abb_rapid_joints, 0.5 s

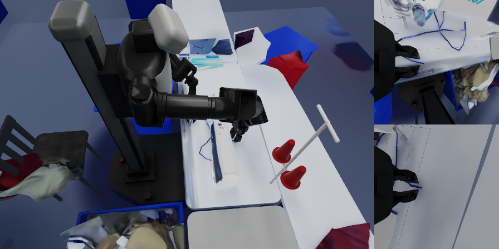R joints 86 -172 -42 -62 -157 43 -27, 442 -99 16, -6 -1 -100, 26 -97 0, 21. L joints -12 50 -60 -132 -16 49 -53, 205 54 17, -9 -46 -88, -98 20 0, 21. Camera 95 -715 1111, 6 56 -82, 99 -11 0
T_ROB_R: MoveAbsJ [86.4,-171.7,-41.6,-61.7,-157.3,42.9,-27.3], vmax, fine, tool0;
T_ROB_R: g_MoveTo 21.4;
T_ROB_L: MoveAbsJ [-12.1,50.5,-59.7,-132.3,-15.6,48.7,-53.4], vmax, fine, tool0;
T_ROB_L: g_MoveTo 20.5;

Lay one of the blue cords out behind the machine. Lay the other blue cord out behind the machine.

T_ROB_R: MoveAbsJ [86.8,-171.8,-41.7,-61.1,-157.1,43.1,-27.3], vmax, fine, tool0;
T_ROB_R: g_MoveTo 20.1;
T_ROB_L: MoveAbsJ [-12.0,50.3,-59.9,-131.9,-15.7,48.5,-53.2], vmax, fine, tool0;
T_ROB_L: g_MoveTo 20.1;
